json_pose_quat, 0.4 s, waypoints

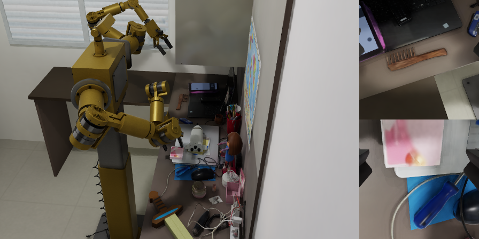R 303 -41 86, 31 1 -95, 95 2 31, 80. L 199 587 366, 60 -18 -78, -30 -95 -2, 90. Camera 485 -1560 1322, -8 82 -56, 100 10 0
{"right": {"position": [0.303, -0.041, 0.086], "rotation": [0.109, 0.689, 0.707, 0.115], "gripper": 0.080}, "left": {"position": [0.199, 0.587, 0.366], "rotation": [0.043, 0.933, -0.146, 0.327], "gripper": 0.090}}

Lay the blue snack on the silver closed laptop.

{"right": {"position": [0.310, -0.046, 0.130], "rotation": [0.108, 0.689, 0.707, 0.119], "gripper": 0.081}, "left": {"position": [0.212, 0.580, 0.260], "rotation": [0.126, 0.873, -0.283, 0.377], "gripper": 0.077}}
